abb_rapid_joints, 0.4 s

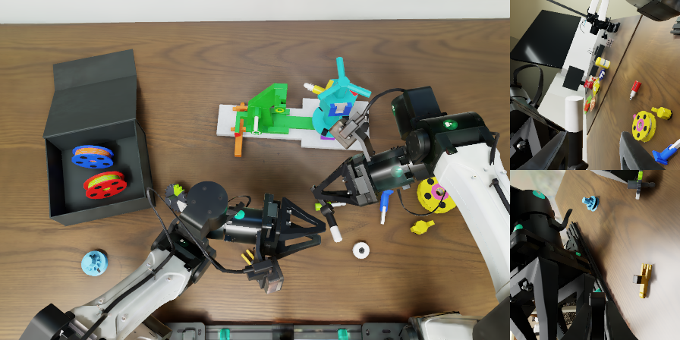R joints 10 89 72 -73 -62 -26, 237 -56 247, -15 86 -48, 50 -35 -79, 8. L joints -35 74 25 43 62 74, 171 -47 239, -11 -99 -5, -36 9 -93, 31. Camera 42 40 915, 33 2 -94, 0 -100 -2
T_ROB_R: MoveAbsJ [10.3,88.9,72.0,-73.4,-61.8,-25.5], vmax, fine, tool0;
T_ROB_R: g_MoveTo 8.5;
T_ROB_L: MoveAbsJ [-35.3,74.2,24.8,43.1,62.0,74.4], vmax, fine, tool0;
T_ROB_L: g_MoveTo 31.2;

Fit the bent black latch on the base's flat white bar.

T_ROB_R: g_MoveTo 0.0;
T_ROB_L: MoveAbsJ [-35.3,74.4,27.1,42.8,62.1,74.5], vmax, fine, tool0;
T_ROB_L: g_MoveTo 31.6;
